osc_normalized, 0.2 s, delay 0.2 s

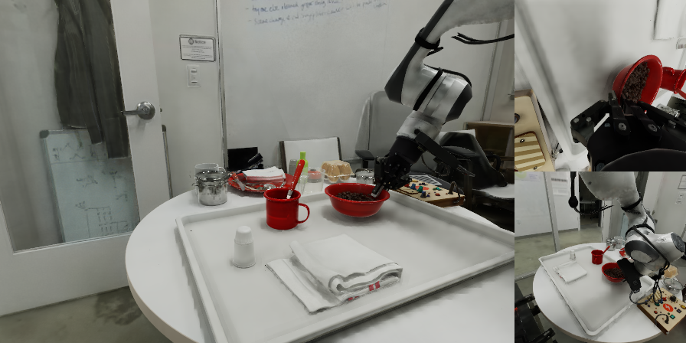R 609 -128 57, 12 53 -84, 19 82 54, 8. Camera 128 500 311, 85 -46 -25, -47 -88 -1

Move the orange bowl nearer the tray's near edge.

[0.000, 0.000, 0.002, 0.000, 0.000, 0.000, 1.00]
